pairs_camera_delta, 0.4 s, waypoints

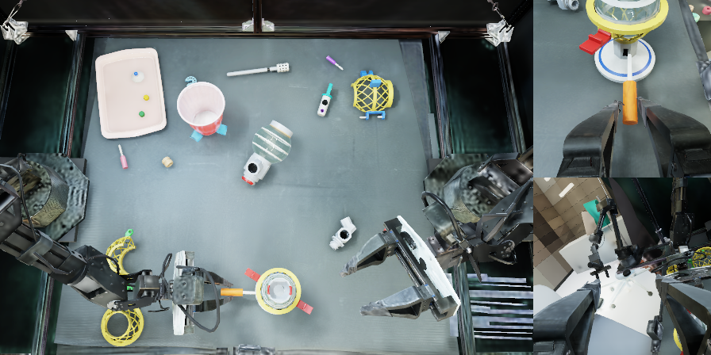R 125 156 593, -94 29 -16, -32 -67 67, 51. L -79 231 861, 87 13 48, 4 95 -32, 13. Camera 934, 1 -27 -96

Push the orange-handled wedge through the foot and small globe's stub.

R: position x=+14 y=+37 z=+132 rotation rx=+16.7 ry=+10.6 rz=+7.5 grip=+1 | L: position x=+1 y=-3 z=+8 rotation rx=+1.5 ry=+0.1 rz=+0.0 grip=-13
